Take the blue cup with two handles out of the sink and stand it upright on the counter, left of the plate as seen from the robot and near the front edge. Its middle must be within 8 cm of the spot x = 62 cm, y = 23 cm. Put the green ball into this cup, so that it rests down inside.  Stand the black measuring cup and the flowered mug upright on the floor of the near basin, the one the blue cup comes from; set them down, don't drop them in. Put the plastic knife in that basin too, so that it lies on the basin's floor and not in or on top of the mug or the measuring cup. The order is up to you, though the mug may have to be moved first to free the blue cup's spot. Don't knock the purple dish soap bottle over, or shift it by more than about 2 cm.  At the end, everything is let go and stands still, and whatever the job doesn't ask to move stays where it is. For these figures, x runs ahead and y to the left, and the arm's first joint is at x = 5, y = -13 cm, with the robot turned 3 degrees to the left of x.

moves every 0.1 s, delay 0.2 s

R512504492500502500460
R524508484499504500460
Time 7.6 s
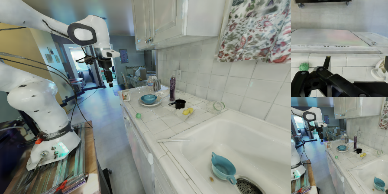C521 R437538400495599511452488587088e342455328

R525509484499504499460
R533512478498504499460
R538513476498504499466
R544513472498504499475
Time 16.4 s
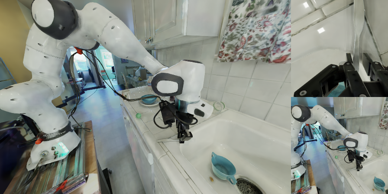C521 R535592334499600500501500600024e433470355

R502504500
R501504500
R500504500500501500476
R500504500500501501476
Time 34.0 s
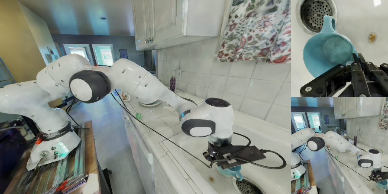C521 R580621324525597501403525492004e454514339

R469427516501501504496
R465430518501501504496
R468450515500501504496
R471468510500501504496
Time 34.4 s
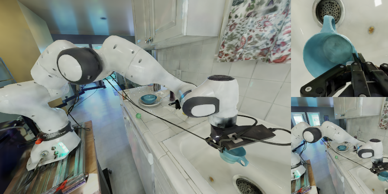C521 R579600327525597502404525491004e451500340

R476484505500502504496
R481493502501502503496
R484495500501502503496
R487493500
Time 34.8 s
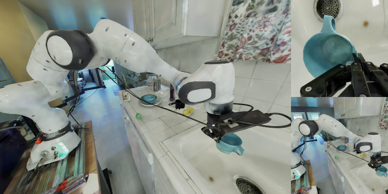C521 R575591330524597502403524491004e447490342

R490491500
R492491499
R495494499
R497498500
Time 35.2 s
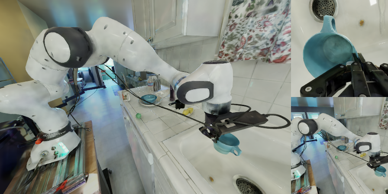C521 R572590330522597502403522492004e446488342

hold
R501503501
R502503501
R503502501
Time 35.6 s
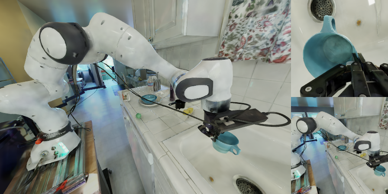C521 R571589329522598502403522493004e445486342

R504501501
R504501500
R504501500
R504501499
R504501499
R504501499
R504501499
R504501500
R503501500
R502501500
hold
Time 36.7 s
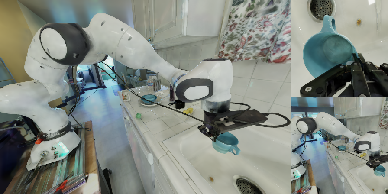C521 R571590330522598502403522493004e445487342

hold
hold
hold
R492484507
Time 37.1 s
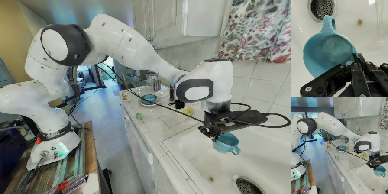C521 R572590330522598502403522493004e445486342

R484468515
R471452527
R456442536
R447448540
R442457539
R442468535499501503496
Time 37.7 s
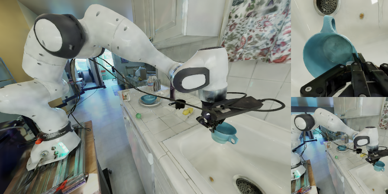C521 R570579336524597503403524492004e441480344

R450480523499501503496
R452485523
R454486524
R453485529
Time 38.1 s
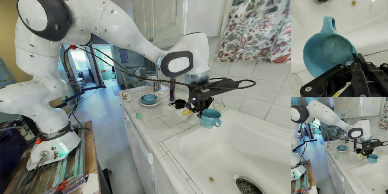C521 R560568347523597503403523492004e431468348

R460487525
R460486527
R459487528
R457488531
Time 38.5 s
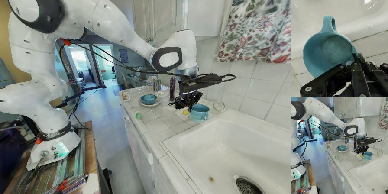C521 R551565356521598502403522492004e425462351

R463490525
R463491526
R462491528
R460492531
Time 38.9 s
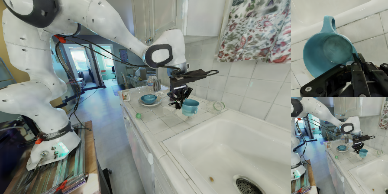C521 R544562365521598502403521491004e419458353

R465493525
R464493527
R464494528
R462494531
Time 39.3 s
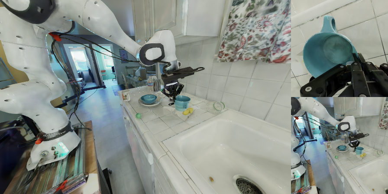C521 R536560375521598502403521491004e413454355

R467496525
R466496526
R466496527
R464497530
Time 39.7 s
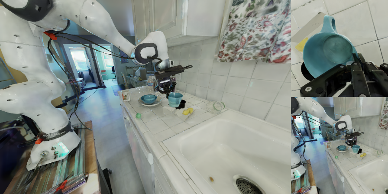C521 R529558385521598502403521491004e408452357

R468497524
R467498525
R467498526
R465498530
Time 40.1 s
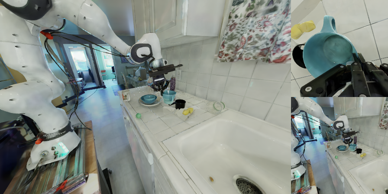C521 R522557396521598502403521491004e404451359

R469498524
R468498525
R468499526
R465499529
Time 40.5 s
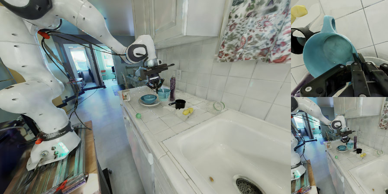C521 R516557406521598502403521491004e401450360

R470499522
R469499523
R468499523
R465499527
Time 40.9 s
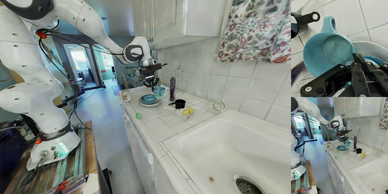C521 R509556416521598502403521491004e398449362

R469500521
R468500522
R467500522
R465500525
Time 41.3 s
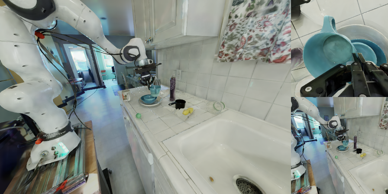C521 R502556427522598503403522491004e397449363

R469500518
R468500519
R468499520
R467499524
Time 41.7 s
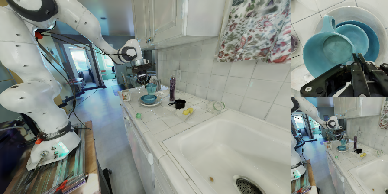C521 R495556438523597504403523491004e395449365

R472499519
R472498521
R473499523
R472500528
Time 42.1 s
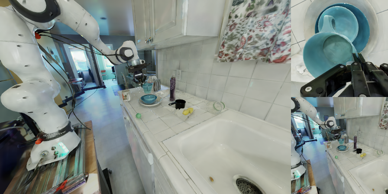C521 R488556447523597504403523491004e394449367

R477501523
R477503525
R477504527
R474504531
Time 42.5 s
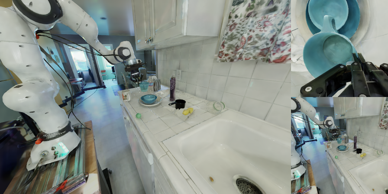C521 R480555456523597504403523492004e394449369

R478504525
R478504527
R478504528
R476504532
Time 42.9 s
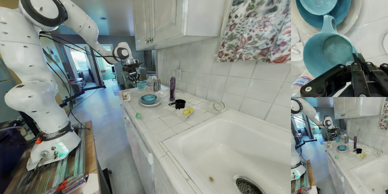C521 R474555466523597504403523492004e395450372

R479505526
R479506527
R478507529
R476508533
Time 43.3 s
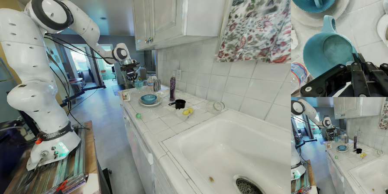C521 R467555477523597504403523492004e397452376

R480507527
R479510528
R479512529
R477515533
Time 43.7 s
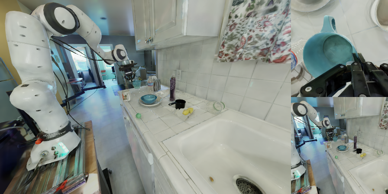C521 R461556486523597504403523492004e399454380

R481514527
R482521525
R484528523
R484533523
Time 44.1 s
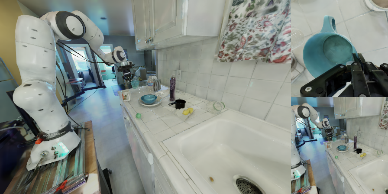C521 R455559495523597504403523492004e402458386

R486530518
R490530512
R495528505
R499526501
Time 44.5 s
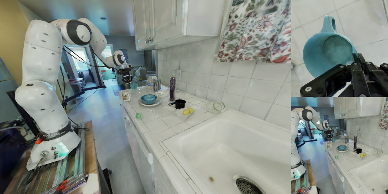C521 R451566502522598503403522492004e404462392

R500523500
R499520501
R498517502
R497515502
